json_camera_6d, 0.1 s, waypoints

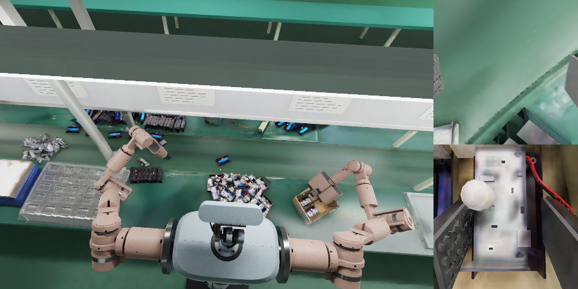R 508 317 1302, -46 66 59, -44 -75 50, 42. L -310 52 1366, 21 35 91, 69 61 -39, 81. Camera 1286, 2 -54 -84
{"right": {"position": [0.508, 0.317, 1.302], "rotation": [-0.771, 0.029, -0.636, -0.437, -0.750, 0.496], "gripper": 0.042}, "left": {"position": [-0.310, 0.052, 1.366], "rotation": [0.695, -0.711, 0.108, 0.687, 0.613, -0.391], "gripper": 0.081}}

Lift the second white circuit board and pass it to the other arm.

{"right": {"position": [0.509, 0.316, 1.303], "rotation": [-0.769, 0.029, -0.638, -0.439, -0.749, 0.496], "gripper": 0.000}, "left": {"position": [-0.410, 0.046, 1.356], "rotation": [0.649, -0.736, 0.191, 0.745, 0.565, -0.353], "gripper": 0.081}}
